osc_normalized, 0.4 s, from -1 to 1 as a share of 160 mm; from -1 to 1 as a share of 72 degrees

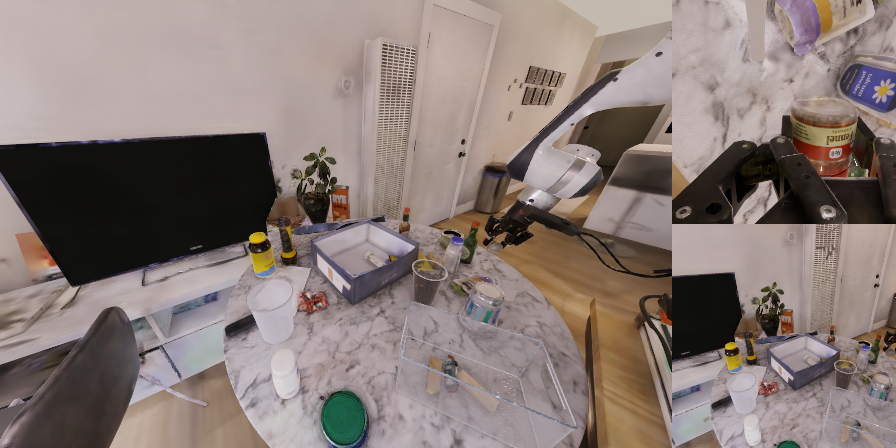R 407 -290 119, 31 18 -93, 78 51 36, 45. Camera 331 530 527, 65 -61 -44, -69 -72 -3

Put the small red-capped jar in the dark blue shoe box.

[0.411, 0.402, 0.225, -0.012, 0.018, 0.014, 0.87]
